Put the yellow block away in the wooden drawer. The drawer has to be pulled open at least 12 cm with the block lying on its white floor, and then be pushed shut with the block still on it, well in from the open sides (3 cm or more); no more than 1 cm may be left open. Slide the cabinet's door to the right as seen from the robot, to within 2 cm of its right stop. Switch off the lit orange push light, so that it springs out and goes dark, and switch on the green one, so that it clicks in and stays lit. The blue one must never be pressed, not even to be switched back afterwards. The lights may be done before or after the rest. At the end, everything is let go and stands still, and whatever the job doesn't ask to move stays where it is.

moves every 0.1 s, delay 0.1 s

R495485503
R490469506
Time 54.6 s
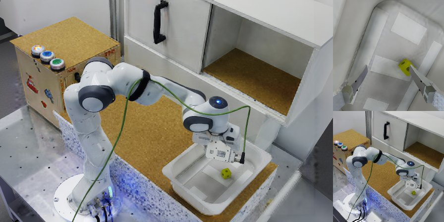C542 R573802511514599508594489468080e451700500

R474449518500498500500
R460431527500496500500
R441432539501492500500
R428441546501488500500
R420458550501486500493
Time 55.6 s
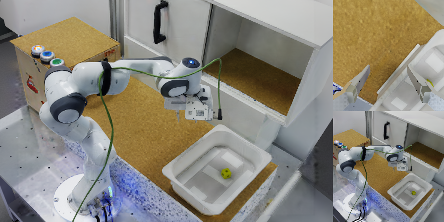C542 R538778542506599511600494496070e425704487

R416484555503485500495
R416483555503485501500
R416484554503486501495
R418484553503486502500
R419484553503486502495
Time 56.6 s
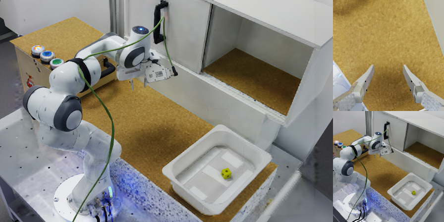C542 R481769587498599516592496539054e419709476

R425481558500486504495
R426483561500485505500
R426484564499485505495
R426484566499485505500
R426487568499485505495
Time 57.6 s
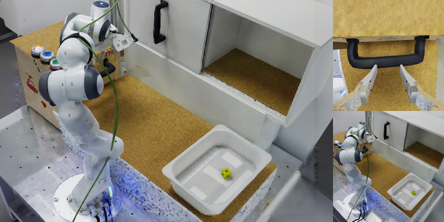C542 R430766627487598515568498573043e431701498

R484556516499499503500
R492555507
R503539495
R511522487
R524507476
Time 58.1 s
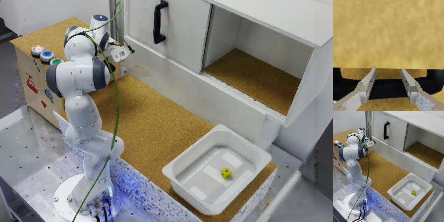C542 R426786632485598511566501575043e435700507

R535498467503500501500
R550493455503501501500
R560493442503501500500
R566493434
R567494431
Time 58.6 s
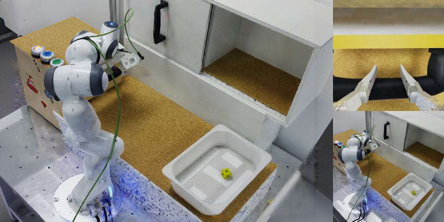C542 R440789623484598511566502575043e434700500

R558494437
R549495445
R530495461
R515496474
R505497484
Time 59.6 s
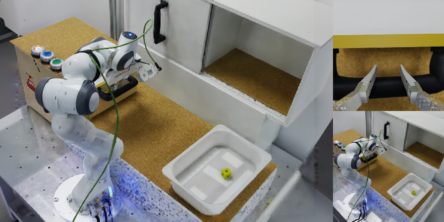C542 R459787604483598513567501575043e429704485

R502499497
hold
hold
R501501502
R501501502
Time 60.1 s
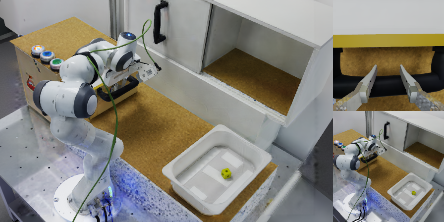C542 R459787602485598514567500575043e428705482

R501501502
R501501502
R501501502
R500501502
R500501503
R500501503
R498484504
R497467505
R500445510501503500500
R503427515503507500500
R513426521510521501506
R521430525516534502506
R528439527521543503510
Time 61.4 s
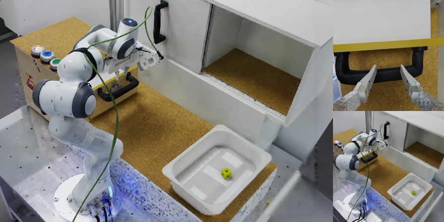C542 R463769606487597519573496568047e427705483

R530444529524548503507
R529446530526549504510
R528446531526549504507
R528447531527549505510
R529448531527549505507
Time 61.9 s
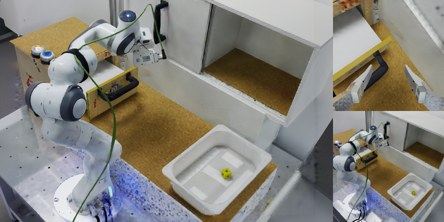C542 R479749617508588548598484513063e419707482

R530447531527549505510
R531446531527549505507
R533450533526546504509
R535455535525544503506
R537466540518530502500
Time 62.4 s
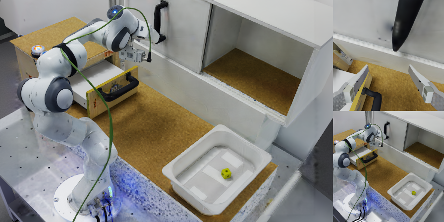C542 R493732629540571558587491451078e408708493

R538475545511517502500
R537483536507507503500
R537488528506502504500
R538491511505500505500
R536493496505499504500
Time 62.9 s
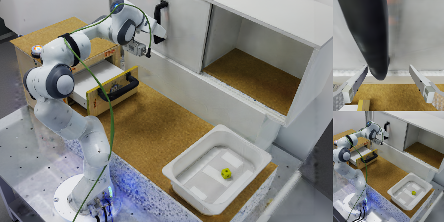C542 R507727637553565554574496433079e409707507

R545493477504499502500
R556492462504499501500
R566494451504499501500
R571496445505499502500
R572496445505499502500
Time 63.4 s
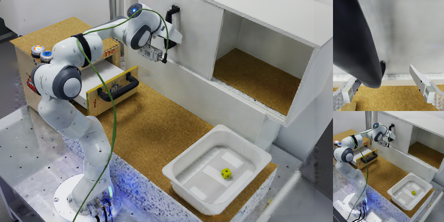C542 R526727624552566553574496433080e416704505

R571497446506498501500
R570497448505498501500
R569497449505498501500
R570498449505499501500
R571497450505499501500
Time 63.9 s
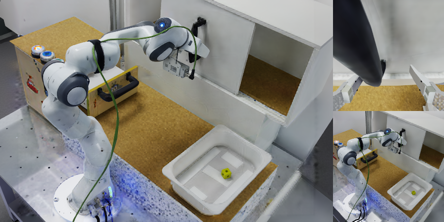C542 R553727599552566554574497433080e425702501

R572497451504498502500
R574497452504498502500
R574497454504498502500
R575497456504499501500
R564496466503499501500
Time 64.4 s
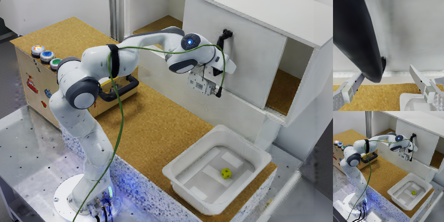C542 R578728575552566555574498433080e436700500

R553496476503499501500
R540495488503499501500
R532494495504499501500
R522494503504499500500
R515494508504499500500
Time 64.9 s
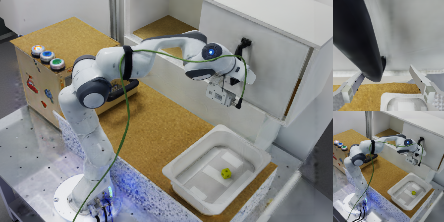C542 R593728561551566554574498433080e446699503

R510494511504499500500
R510494510504499500500
R510494510504499500500
R510494510504499500500
R509495509503500500500
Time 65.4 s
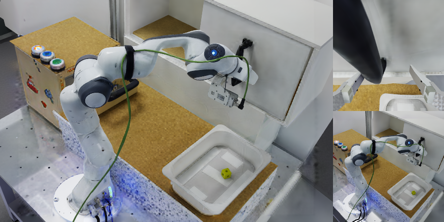C542 R595728562551566556575499433080e448699503

R507497506
R505498503
R502500501
hold
hold
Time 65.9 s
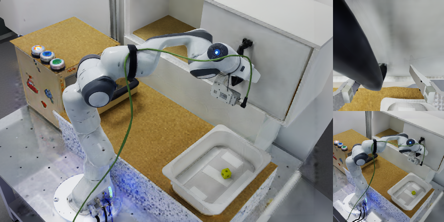C542 R596727564550565557575500434080e450700504

hold
R491499502
R482498504
R469497491
R455498477
R445506459498497501500
R439513445495494502500
R448536437485484503500
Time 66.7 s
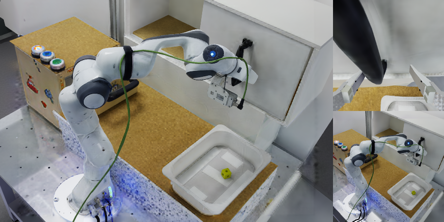C542 R592726560551564558575500434080e446700501

R461554432476475504500
R475570434471469505494
R486577439468466506494
R495580443466464507494
R502580445465464507500
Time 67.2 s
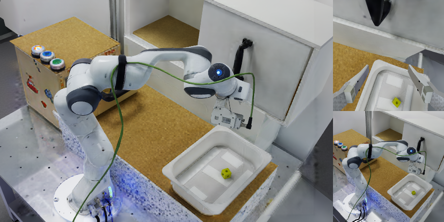C542 R582745534531580551592489461074e444700496

R506579445464464507495
R506577443464464508500
R504577442464463508495
R502576442465463509500
R499574451472470508500
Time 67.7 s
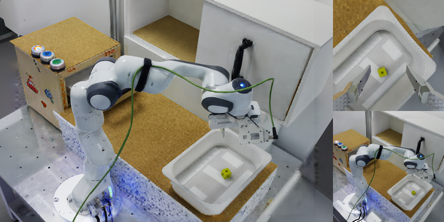C542 R586775514509597521599488511067e460701504

R498572460479478507500
R496564472487487504500
R492557480492492503500
R488537487495496503500
R486518491497497502500
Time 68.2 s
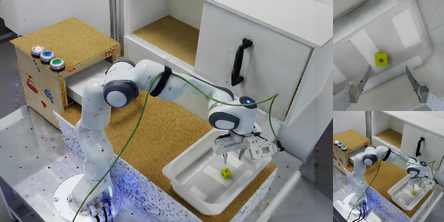C542 R589801503501600502594498533066e473705510

R486504494498497502500
R486498495498497501500
R486498495498498501500
R486498495498498502500
R486498497
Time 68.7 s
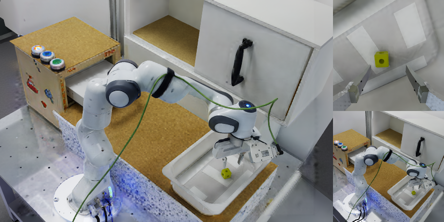C542 R589804502501600500594499534066e474705510

R487498499
R488497501
R491496502
R495497502
hold
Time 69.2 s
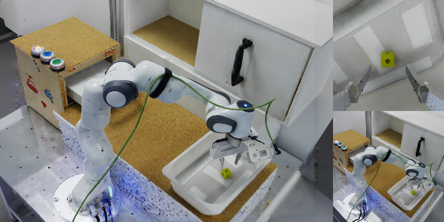C542 R585803501500600500593501536066e472704509

hold
R502502500
R503503499
R503502499
R503502499
R503502499
R503502500
R503502500
R503502500
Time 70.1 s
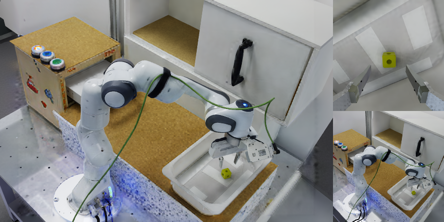C542 R585803502499600500594500535066e471704509

R503515500
R503529500
R503538500
R504543500
R503536501
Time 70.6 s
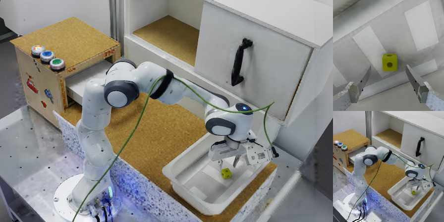C542 R585809501498600498594502535066e473705510

R504527502503500498500
R504515504504500498492
R504506504504500497492
R503501504504499497485
R503499505505499497485
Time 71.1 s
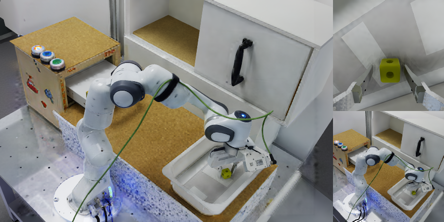C542 R585818500497600496594504535056e477707512

R502500505505499498485
R502500505505499498485
R501500503504499498485
R500500502502499499485
R499499501501499499485
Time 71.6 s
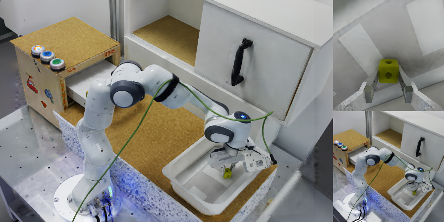C542 R586818501499600499594501534033e478707512

R498499501501499500492
R498499501501500500492
R498485501500500500492
R498470501
R498446501
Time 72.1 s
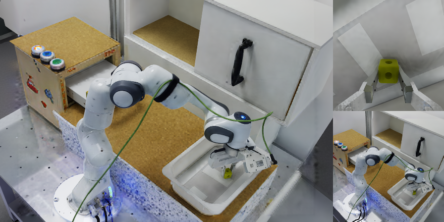C542 R586818501500600500594500535033e477707511

R497424500
R497414499
R497413497
R497439495496502501490
R497465495495503501490
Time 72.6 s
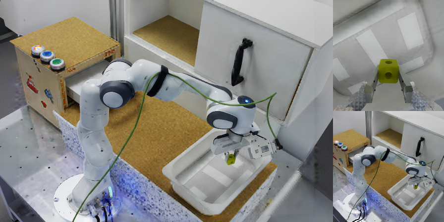C542 R586794503501600504593497537033e469704508

R498487494494503502490
R499498494494503503490
R499499494494503503490
R500499494494503503490
R501498495495503502490
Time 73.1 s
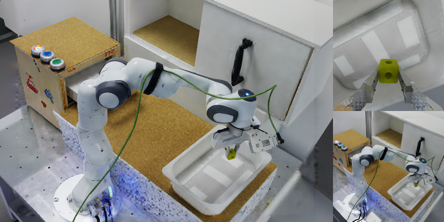C542 R585788502501600504593498537033e467703507

R503498497496502501490
R504498497
R504499497
R503501498
R502501499
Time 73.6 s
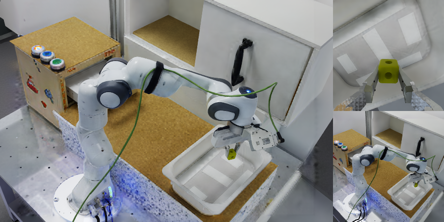C542 R585788502500600500594500535033e467703507

hold
hold
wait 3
R486497510
R473494520501498500490
R452490536501496500490
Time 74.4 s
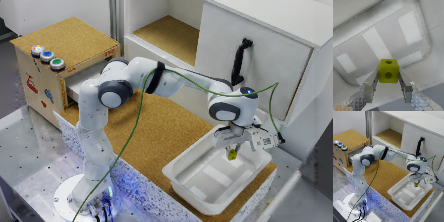C542 R585788502499600499594501535033e467703507

R433486549501494499490
R418482557502493498490
R410480560503493498490
R407480558504492497490
R408482555503492497490
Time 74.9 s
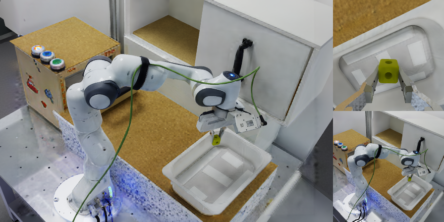C542 R567783521497600497591504541033e453700502

R410485553503493497490
R412487552502493497490
R414487551502493497490
R415488551501493497490
R415488551502493498490
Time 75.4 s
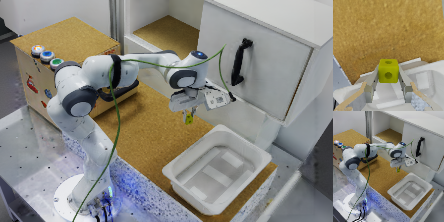C542 R538777543498600498587503549033e433701492

R415488553503493498490
R415488554504494499490
R416488554504494499490
R417488553504494500490
R418489552504494500490
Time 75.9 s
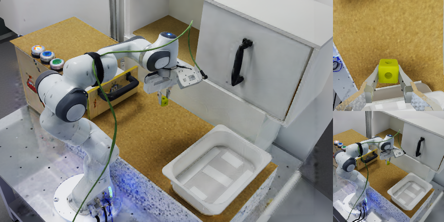C542 R511771565500600496582502557033e423705486

R419490552504494501490
R420489552504494501490
R421489553503494501490
R422489554503494501490
R423492556502494501490
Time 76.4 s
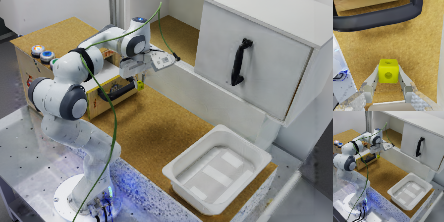C542 R482767586501600498577500564033e421706484

R425495559501494502490
R426499562501494503490
R427502566500494504490
R428505568500494505490
R428507570500494505490
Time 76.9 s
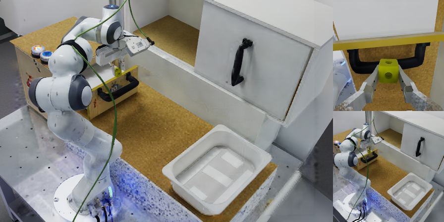C542 R455764605504600499570498571033e424704490

R436519563501494505490
R444530555501495505490
R461547540500497505490
R475559527500499504490
R488555516
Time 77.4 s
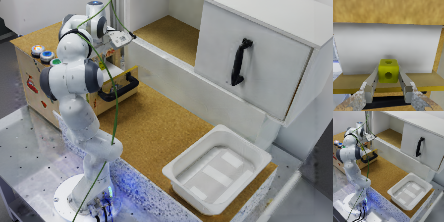C542 R434772625501600499565500576033e430700505

R496550508
R499538503
R500529501
R499518500502501499518
R499511500502501499518
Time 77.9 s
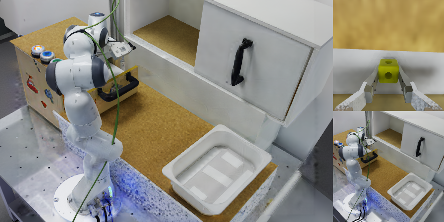C542 R432787628498600498565503576035e433700511

R499507501502501499512
R500506501
R500506501
R500506501
R500506500
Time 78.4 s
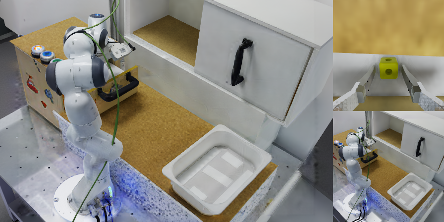C542 R432788628499600499565502576050e433700511

R500505499
R501502499
hold
R502498499
R502498499
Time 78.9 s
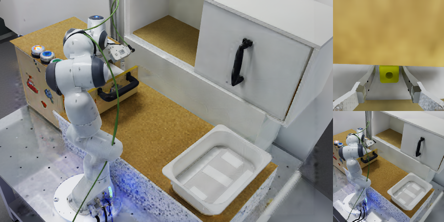C542 R432790628499600499566501575050e433700511

R502498499
R502498499
R502498499
R502498499
R502498499
R501498499
R501498499
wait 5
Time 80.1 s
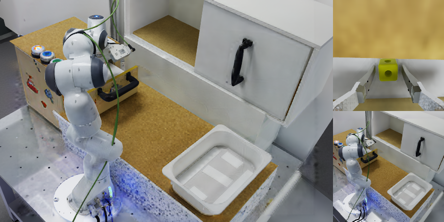C542 R432789628499600500566500575050e433700510

hold
R500485498
R501468498
R504448495
R508433493
R520441483503499504500
R531455474506499507500
R546476459508499512500
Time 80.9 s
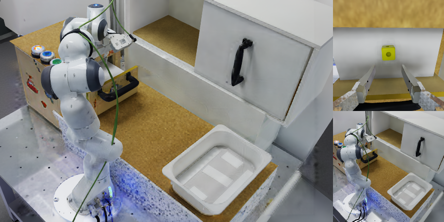C542 R436772624501600501567499574050e430701504

R554491447510499515500
R549506447510499515500
R539516453510499514500
R520531470508499510500
R506544486506498507500
